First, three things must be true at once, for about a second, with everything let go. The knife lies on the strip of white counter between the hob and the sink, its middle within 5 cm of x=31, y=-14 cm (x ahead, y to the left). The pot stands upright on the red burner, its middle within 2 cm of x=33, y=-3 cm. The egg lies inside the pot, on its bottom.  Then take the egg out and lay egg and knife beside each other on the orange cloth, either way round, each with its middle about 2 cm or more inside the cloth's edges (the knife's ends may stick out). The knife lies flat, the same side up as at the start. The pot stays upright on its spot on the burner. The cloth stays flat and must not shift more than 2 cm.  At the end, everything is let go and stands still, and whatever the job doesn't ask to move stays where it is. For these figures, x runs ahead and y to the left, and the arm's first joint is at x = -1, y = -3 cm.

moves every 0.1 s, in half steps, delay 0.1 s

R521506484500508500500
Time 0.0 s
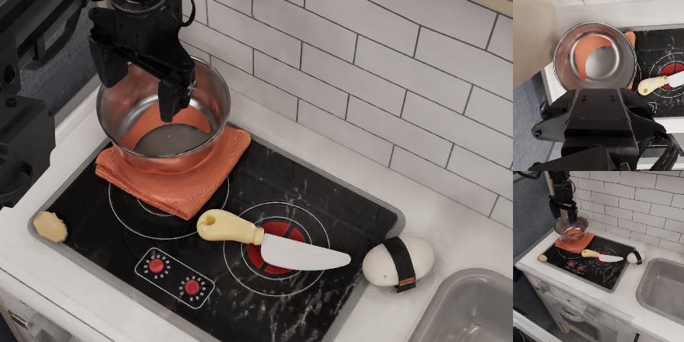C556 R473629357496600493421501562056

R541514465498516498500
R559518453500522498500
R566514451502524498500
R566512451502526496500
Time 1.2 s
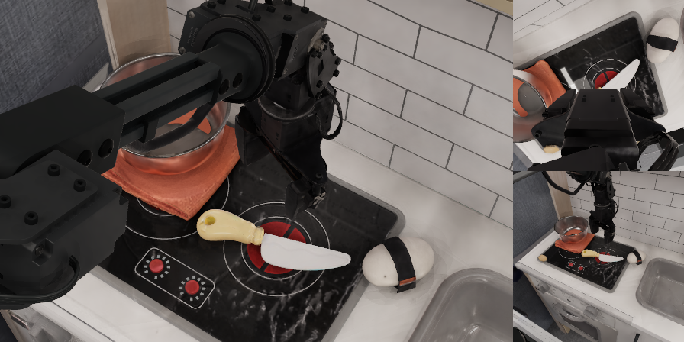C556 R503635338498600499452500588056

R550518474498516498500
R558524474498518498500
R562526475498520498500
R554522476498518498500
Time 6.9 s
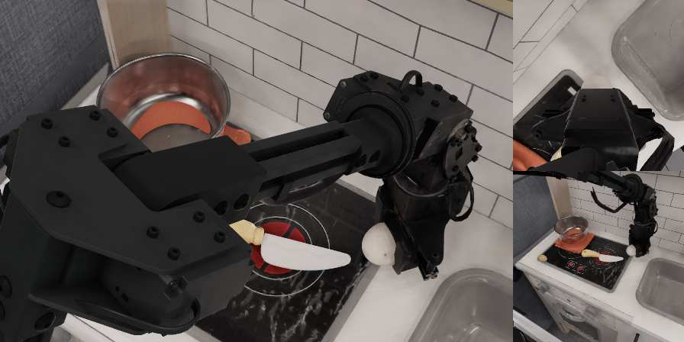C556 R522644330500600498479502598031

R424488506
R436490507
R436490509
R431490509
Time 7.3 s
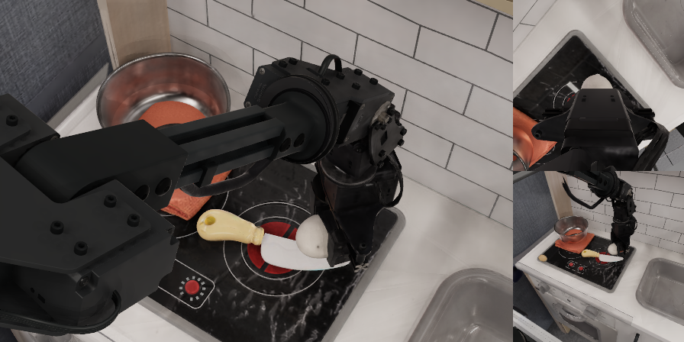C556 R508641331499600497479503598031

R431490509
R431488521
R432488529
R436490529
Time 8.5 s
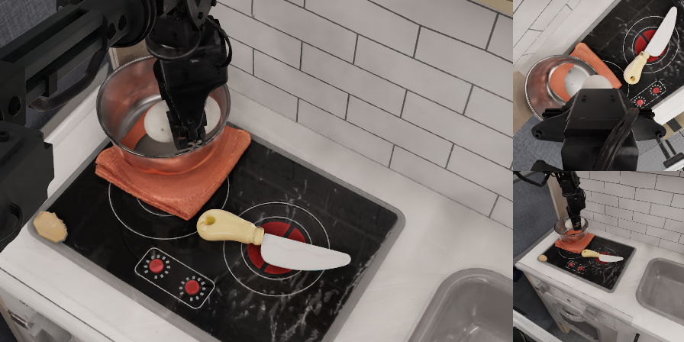C556 R480632354501600502479498598031

R468534553
R476548534
R485556517
R495556508
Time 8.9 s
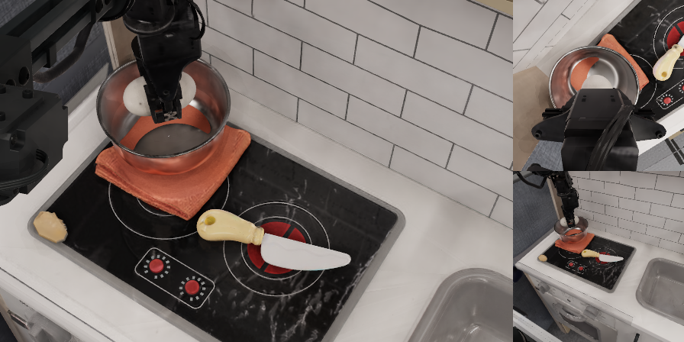C556 R475638362500600498478501597031

R497546510
R497534508
R498530506
R500528504
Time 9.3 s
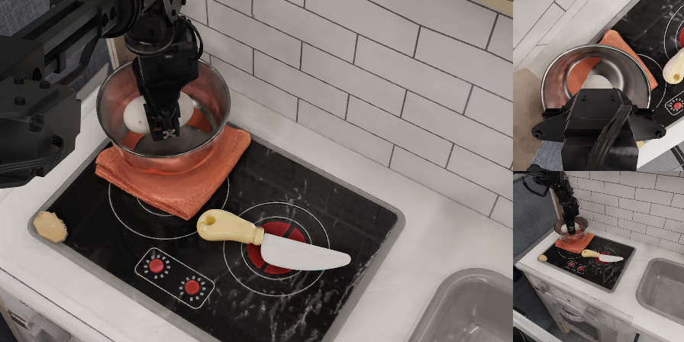C556 R474644363500600498478502597031

R502526504
R500526502
R500526500
R500528500
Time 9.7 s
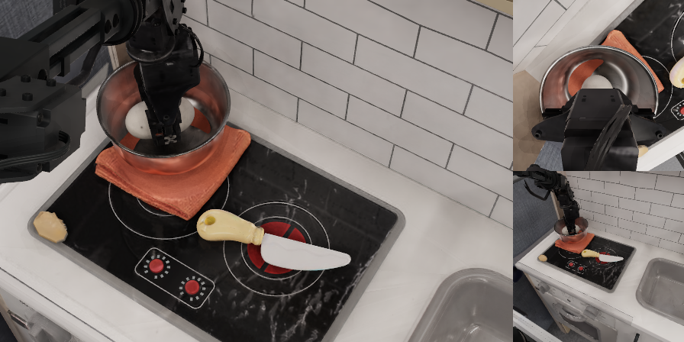C556 R475646364500600499478501597031

R500524500
R500518500500500500520
R500512500500500500520
R500512500500500500518
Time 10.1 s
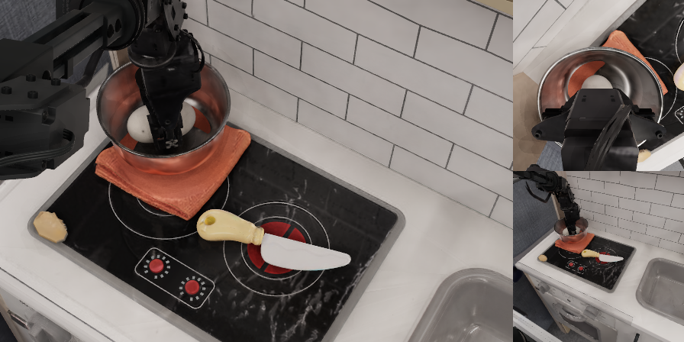C556 R475648364500600499478501597047

R500512498
R500512498
R500508500
R500506498
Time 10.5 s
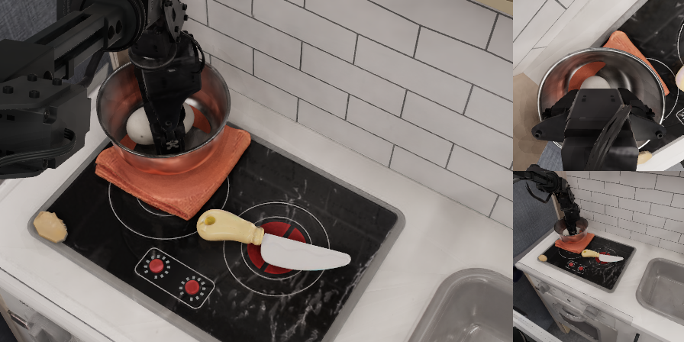C556 R475649364500600499478501597050

R500504498
hold
hold
hold
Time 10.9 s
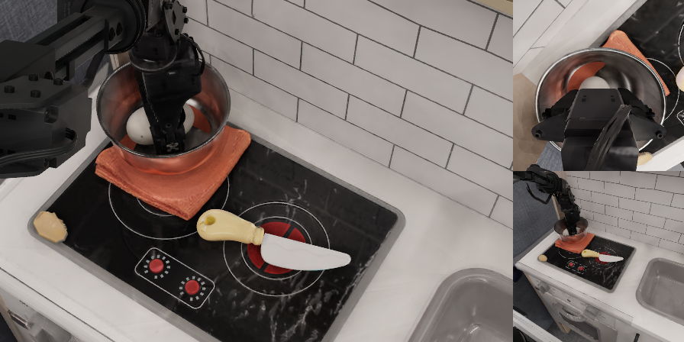C556 R475649364500600499478501597050

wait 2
R500476500
R502456500500504500500
R511434485500518500494
R520422470500532500494
R533428455504534498500
R542450441502534500500
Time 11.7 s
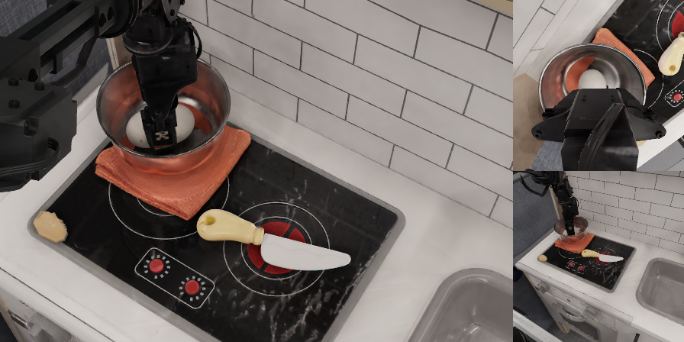C556 R476639360499600499492501600045

R538468451500526500500
R538480451502526500500
R540488441502530500500
R536490447500526500500
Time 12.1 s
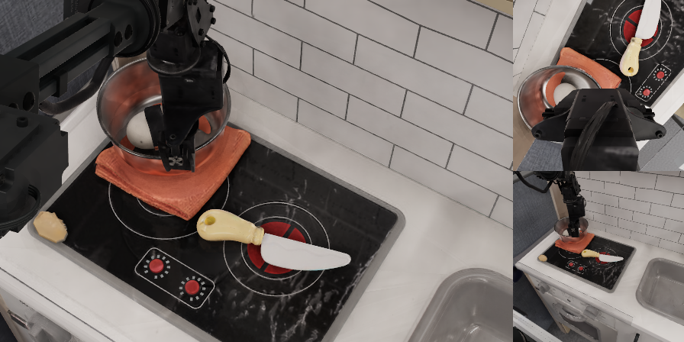C556 R482637348498600496511504599045

R535504457502526500500
R531518462504526498500
R527522460502524500500
R520510476502514500500
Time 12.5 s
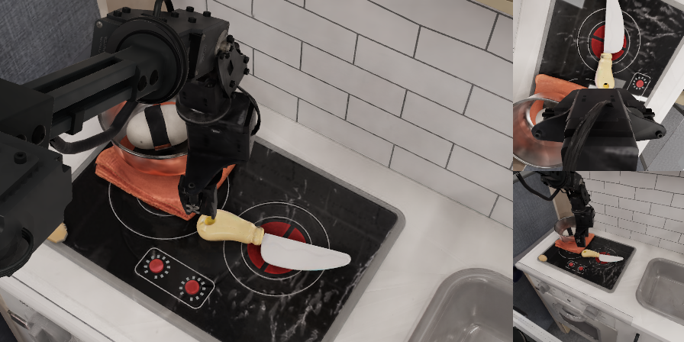C556 R487641341498600496526504596045

R513510489502514498500
R508516495502514498500
R506520494500510500500
R506518494500510500500
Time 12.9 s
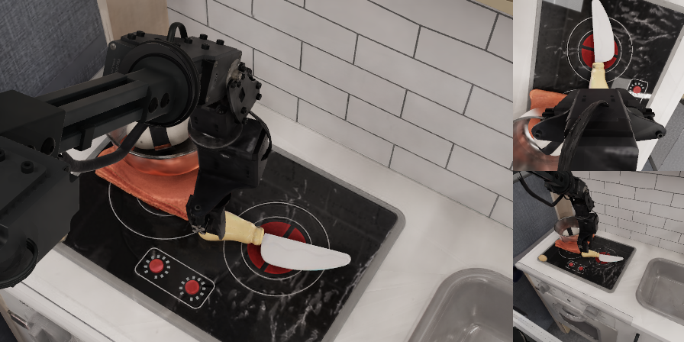C556 R489642340499600499533501594045

R506516494500510500500
R506516494500508500500
R506516496500508500500
R506516494498508500500
